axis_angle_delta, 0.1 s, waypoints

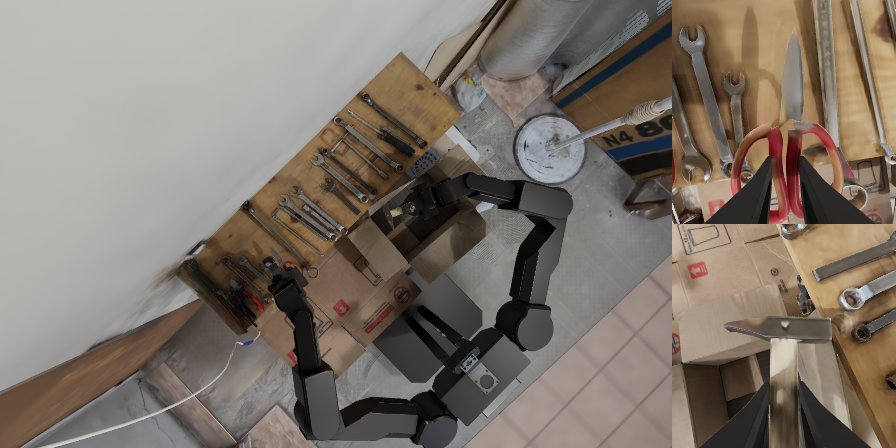R 492 -200 333, 24 55 -80, 93 -37 3, 22. L 608 206 352, 34 -5 -94, -15 -99 -1, 20. Camera 582 17 1472, 2 -3 -100, -70 -71 0

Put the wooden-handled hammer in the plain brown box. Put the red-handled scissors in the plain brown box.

right position: -1.9 -0.2 -11.5; rotation: -0.08 0.19 0.98 9.5; gripper: 0.0
left position: 0.0 0.0 0.0; rotation: 0.10 0.00 1.00 0.5; gripper: 0.0
